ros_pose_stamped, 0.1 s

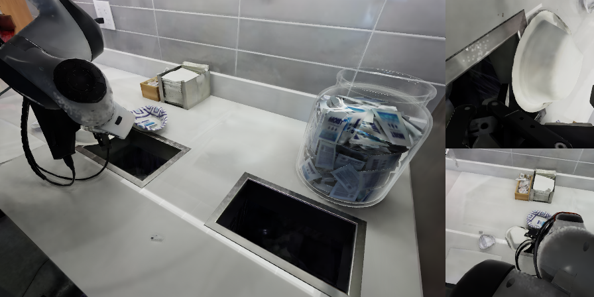R 477 40 46, 28 70 -66, 22 62 75, 88. Camera 233 -568 395, 66 45 -60, 57 -82 2
pose: {position: {x: 0.4769, y: 0.0402, z: 0.0460}, orientation: {x: 0.159, y: 0.896, z: 0.407, w: 0.082}}
gripper: {position: 0.0878}

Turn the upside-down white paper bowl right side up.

pose: {position: {x: 0.4796, y: 0.0380, z: 0.0359}, orientation: {x: 0.169, y: 0.891, z: 0.415, w: 0.075}}
gripper: {position: 0.0880}
